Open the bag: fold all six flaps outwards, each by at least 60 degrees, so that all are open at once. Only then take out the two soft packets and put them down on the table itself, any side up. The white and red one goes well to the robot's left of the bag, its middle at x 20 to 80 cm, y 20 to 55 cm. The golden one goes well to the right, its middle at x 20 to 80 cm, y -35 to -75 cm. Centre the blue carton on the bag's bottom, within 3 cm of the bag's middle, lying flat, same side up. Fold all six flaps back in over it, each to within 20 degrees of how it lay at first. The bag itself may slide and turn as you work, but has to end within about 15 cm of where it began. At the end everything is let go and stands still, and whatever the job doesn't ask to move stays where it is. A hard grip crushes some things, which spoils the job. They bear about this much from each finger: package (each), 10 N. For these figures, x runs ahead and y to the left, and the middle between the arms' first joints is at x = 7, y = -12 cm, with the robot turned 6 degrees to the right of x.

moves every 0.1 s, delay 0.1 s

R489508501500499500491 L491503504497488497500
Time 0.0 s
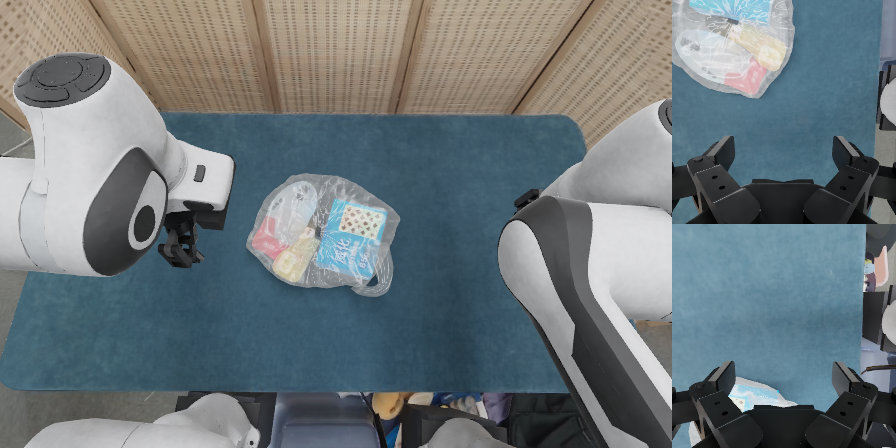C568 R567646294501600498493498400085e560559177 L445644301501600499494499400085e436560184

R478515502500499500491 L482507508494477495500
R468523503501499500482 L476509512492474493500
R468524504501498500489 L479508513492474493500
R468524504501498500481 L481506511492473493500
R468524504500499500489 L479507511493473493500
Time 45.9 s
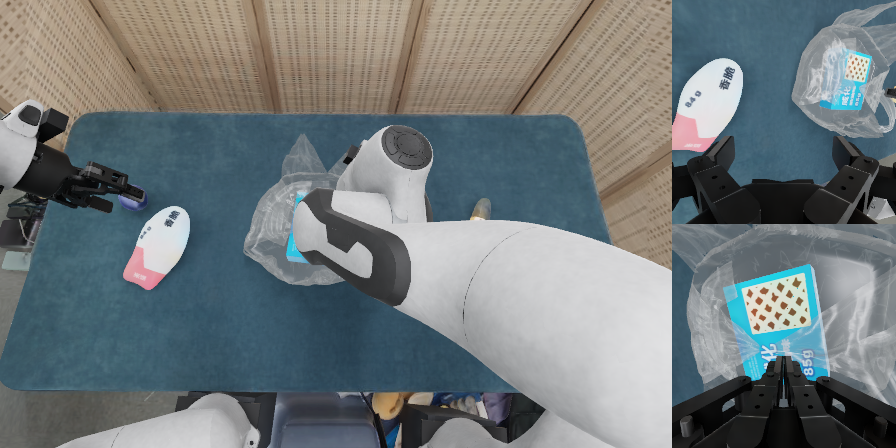C568 R496683323474596508591527470002e548555232 L405657317550587501587450503085e431552224

R498499501
hold
R502501501
hold
hold
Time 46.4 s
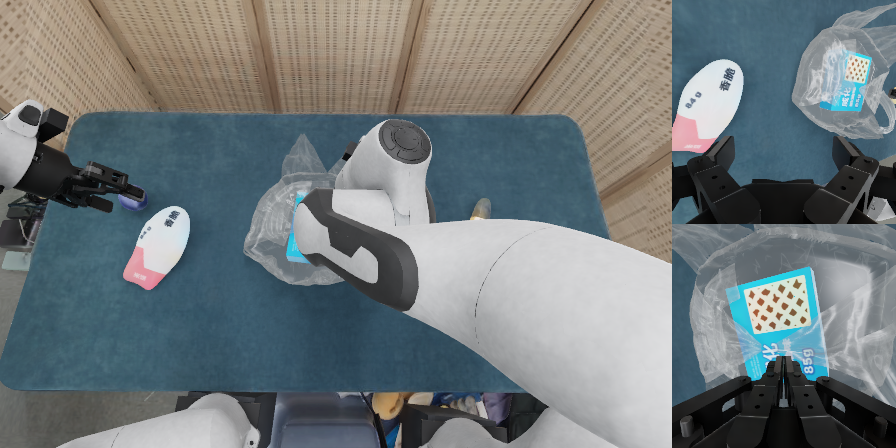C568 R496682323475597508592526470002e550555231 L405657318550587501587450503085e431552224

R497491513497497497514
R494480526494495495514
R491468542489493493535
R490465547487492491527
R490467549487491490540
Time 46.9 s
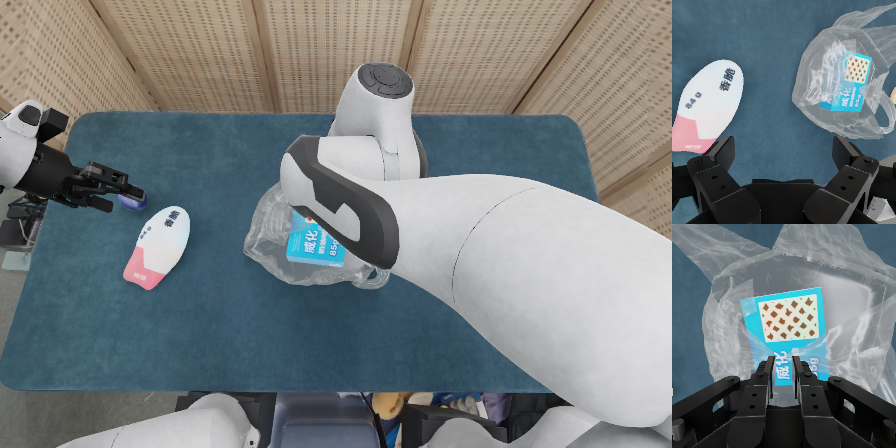C568 R493673334482598497596517476019e543558237 L405657318550587502586450503085e431552224

R489470549488491491540
R494482529492495495533
R499492535496497498538
R501498545499497500530
R505506561501498501528
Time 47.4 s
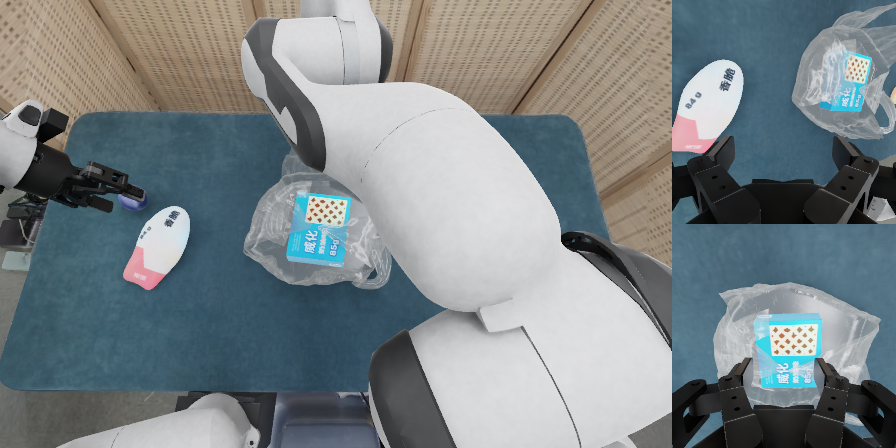C568 R490663354494598483599503485059e529573254 L405657318550587502586450503085e431552224

R508514561503499503519
R506527541502500502514e507535535
R502535524498500501506e507534529
R497545503494500499500
R496547491493500497500
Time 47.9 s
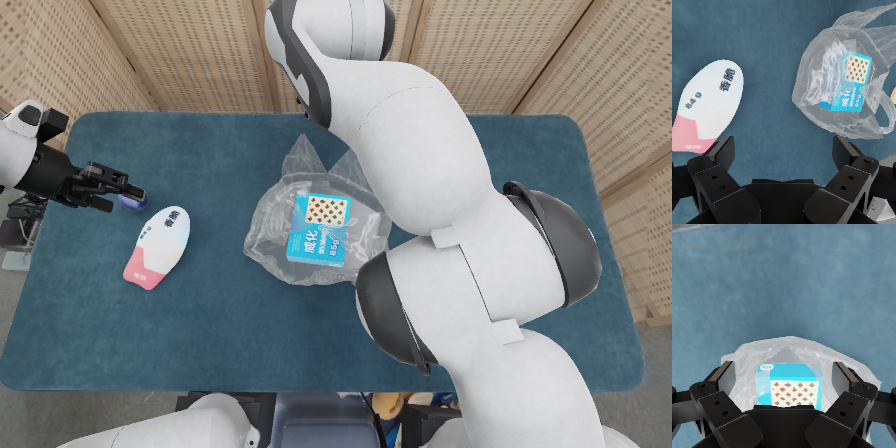C568 R493676375493598482599505486085e528590271 L405657318550587502586450503085e431552224

R492524473494500498500
R492500465496500498500
R492486456501500499495
R493491455506500498495
R494505455510501498471
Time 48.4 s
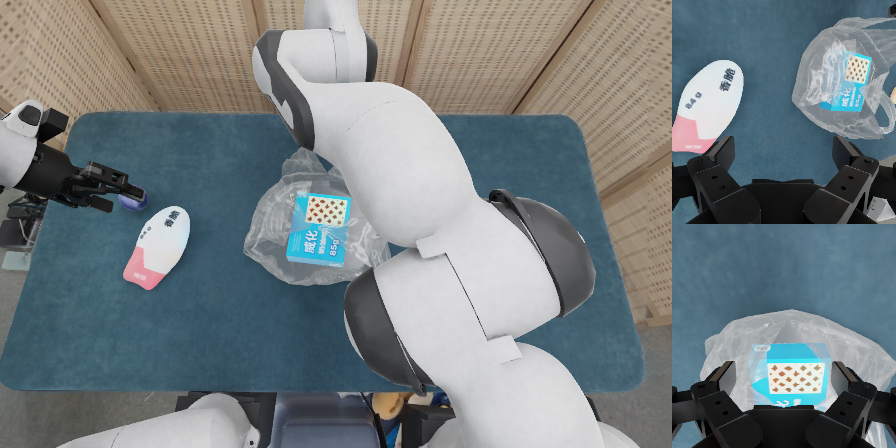C568 R489683360496597476599501487082e525586266 L405657318550587502587450503085e431552224

R494510457511501498475e507460459
R496519463511500498460e508471468
R497526467511500498466
R497532476510501498467
R497531482509500498476
